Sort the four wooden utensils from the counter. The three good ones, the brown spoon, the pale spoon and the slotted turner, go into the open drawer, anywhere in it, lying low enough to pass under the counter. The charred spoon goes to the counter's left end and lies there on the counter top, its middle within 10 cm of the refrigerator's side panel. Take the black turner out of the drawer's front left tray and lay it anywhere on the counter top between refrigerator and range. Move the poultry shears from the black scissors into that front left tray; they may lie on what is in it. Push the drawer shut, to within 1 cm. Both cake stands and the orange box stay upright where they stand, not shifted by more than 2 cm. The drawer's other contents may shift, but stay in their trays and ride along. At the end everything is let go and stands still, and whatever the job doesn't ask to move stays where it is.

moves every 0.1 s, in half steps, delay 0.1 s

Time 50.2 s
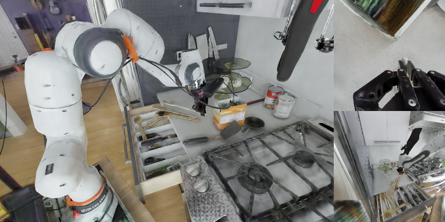C534 R539636431520598497438510422011e453521355

R502504502
R502504502
R502504502
R502502502
R502504502
R502504502
R502502502
R502502502
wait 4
R502500502
R486496501500504498490
R470492497500506498490
R431484489500516498490
R393476481500524498490
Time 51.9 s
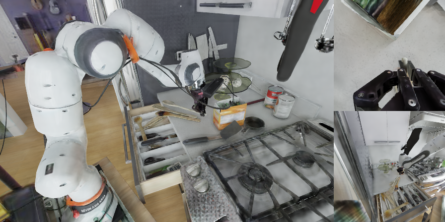C534 R538637431519598497438510423011e452520355

R350468469498534496490
R322462456498540494490
R305468447496546492490
R299476437494552492490
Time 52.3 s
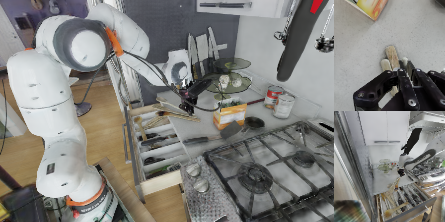C534 R519635432517598495427509432011e441516354

R301486431494554490490
R305490431496556490490
R315504433496556490490
R323514434495554488490
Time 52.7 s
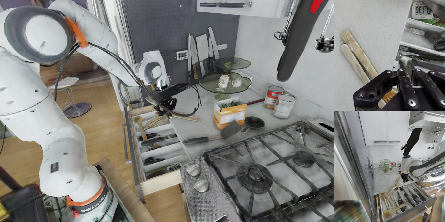C534 R493634428515598489415507448011e424511350

R367556442495544488490
R406594450497534488490
R454626464500522492490
R487644479502514494490
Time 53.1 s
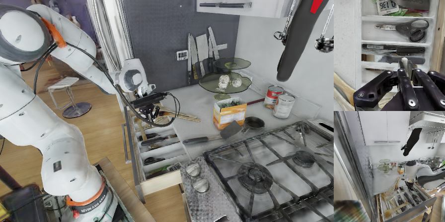C534 R468642421515597483405509468011e413510347

R504640492504508496490
R504630502504506500490
R498604508506506502490
R497580514506506502490
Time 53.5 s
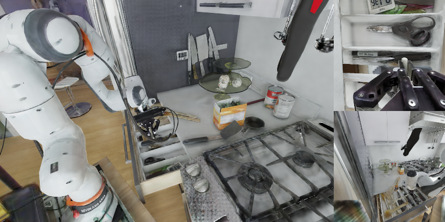C534 R467659417517597481405511471011e425512353

R501550516506504500490
R505532516506502498490
R507516514504502496514
R507508512504502496514
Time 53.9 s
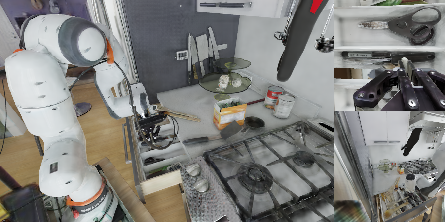C534 R466669418514597481404509472011e438516358

R504502510504502496514
R504502508504502494505
R504502504504502494500
R504502504504502494500
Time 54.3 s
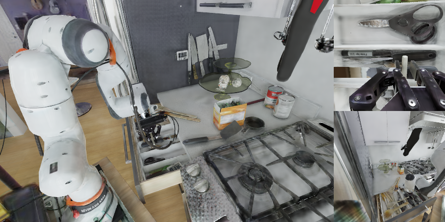C534 R467670419514597482404509473025e439516358

R500502504
hold
hold
hold
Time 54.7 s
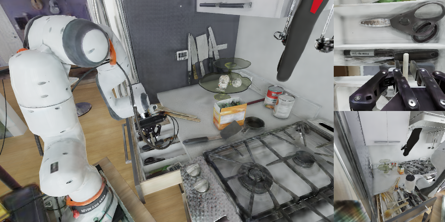C534 R467670419516597483404511474025e439516359

hold
R500500496
R500500496
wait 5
R498478502
R494458506
R491418518500496502500
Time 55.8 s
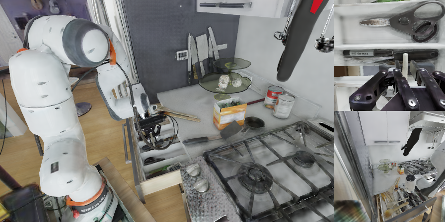C534 R467670420516597483404511474025e438516358

R487382529500490502500
R499354554502474504525
R512338578506458504525
R517340609508442510522
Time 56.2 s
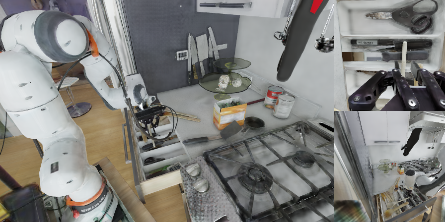C534 R466656427515598488405510470031e427512354

R516352631511432518513
R511384652509426526512
R510414666507422532507
R506446662504426534522
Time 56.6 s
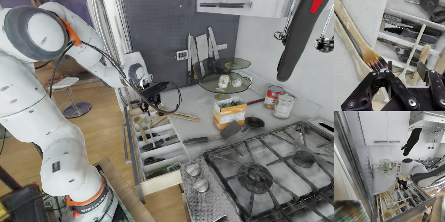C534 R470634446515599500420512442054e420511352

R501472660502430538517
R496506636500442536514
R495530614497452532506
R494546578495466524500
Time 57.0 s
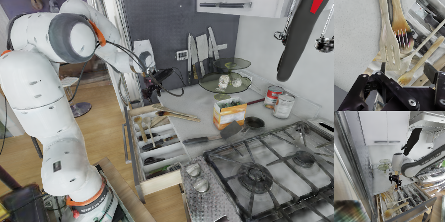C534 R472627466503600506441507420074e433515359

R492550548495478518500
R491536526495486512500
R493518514496490508500
R494502510496492506500
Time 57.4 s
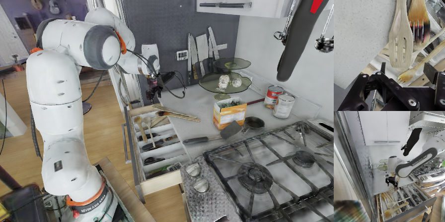C534 R472634473496600505448502415073e443520365

R494494508498492504500
R496494508498492504500
R496496506498492504500
R496498502496494504500
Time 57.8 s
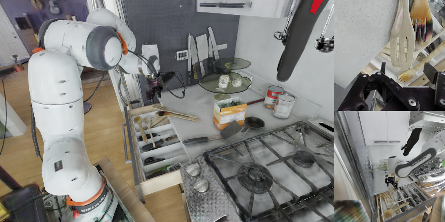C534 R472634473496600505449502414073e444520365

R496500502496496504500
R496502502
R498502502
hold
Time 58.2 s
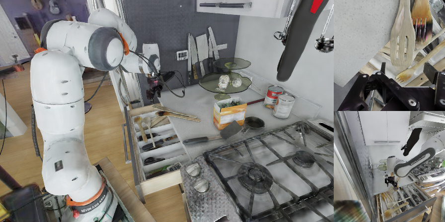C534 R471634474495600503451500413073e444521366

hold
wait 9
R496514498
R496532500502502500500
R494556500
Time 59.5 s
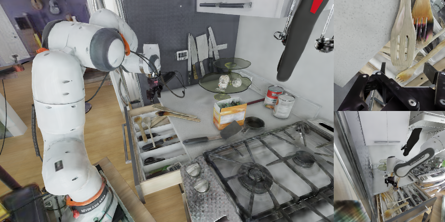C534 R471635474494600503451500413073e445522367

R494576502
R496576506
R500570508
R502552508504502496500
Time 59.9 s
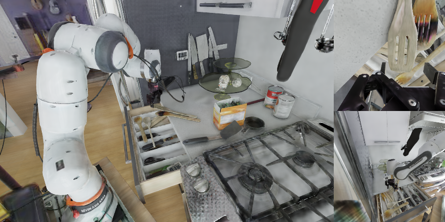C534 R470641473492600502451498413073e447523368

R504538508504504494500
R504524508504504494500
R504516508504504494500
R504514508504504494460
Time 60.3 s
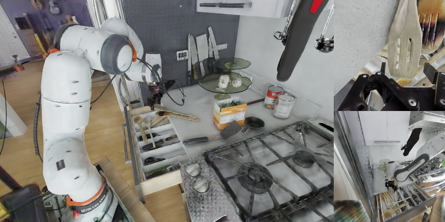C534 R470647473491600502452497412073e449525370

R504512508504504494460
R504512508504504494460
R504512508504504494460
R502512506504502494460
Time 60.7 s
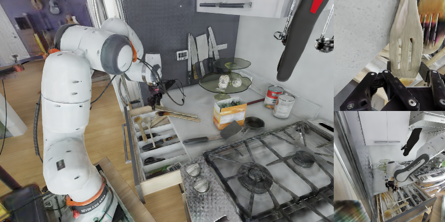C534 R470647474492600503451498413055e449525370

R500510502502502496460
R500508500502500498460
R500508498
R500506498
